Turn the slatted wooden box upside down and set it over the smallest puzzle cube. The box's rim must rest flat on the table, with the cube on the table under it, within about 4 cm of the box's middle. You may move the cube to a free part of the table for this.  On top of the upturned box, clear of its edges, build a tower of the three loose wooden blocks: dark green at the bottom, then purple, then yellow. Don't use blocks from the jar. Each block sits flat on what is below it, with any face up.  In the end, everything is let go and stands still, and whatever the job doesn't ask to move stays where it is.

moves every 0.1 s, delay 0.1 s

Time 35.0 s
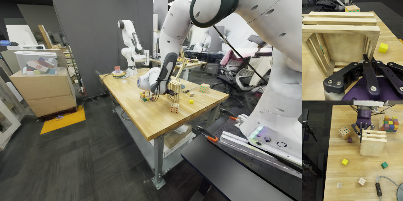C530 R549597445581544538543500410006e549476363

R501500501500500500540
R491494496500500500540
R480485491501500500540
R471475488502505503540
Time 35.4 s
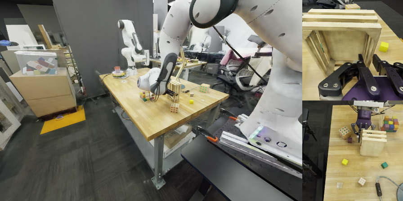C530 R545596443581545538543500410035e550476363

R472471489503510506540
R481472498503513510540
R490477502503514511533
R497481504504514511523
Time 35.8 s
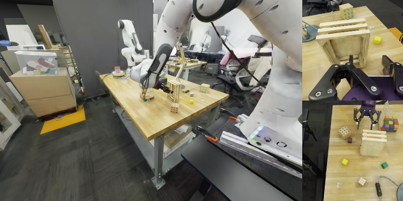C530 R537587441580553529529509405068e551472362

R496482504504515511514
R495481502504514511505
R496481503504514511500
R498482504504514512500
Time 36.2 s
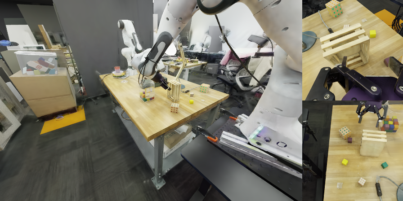C530 R535581444574565515505518402087e556467365

R498484504504514512500
R500486504504514511500
R501487503503514511500
R503489504503514512500
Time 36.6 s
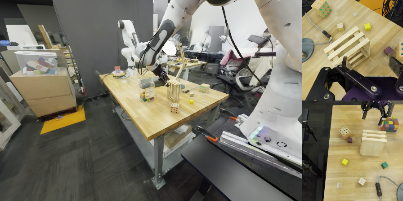C530 R534575446564577505480523405087e562461367

R504489505504514512500
R506491504504514512500
R505492503504514512500
R507493504504514512500
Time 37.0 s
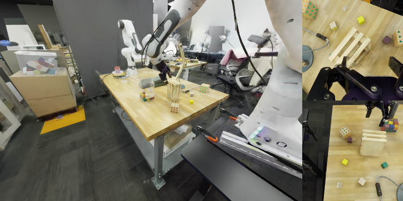C530 R535572450546589497452522415087e570455368

R508493504504514511500
R509496504504514511500
R509496504504514512500
R511497505504514513500
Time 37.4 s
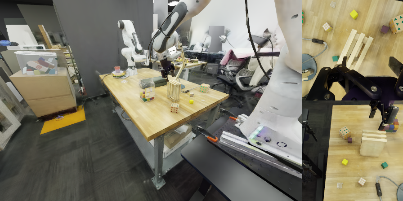C530 R539570453529595495432517429087e577449367

R511497504504513512500
R510498504503512511500
R508499502503510509500
R506498502502508507500
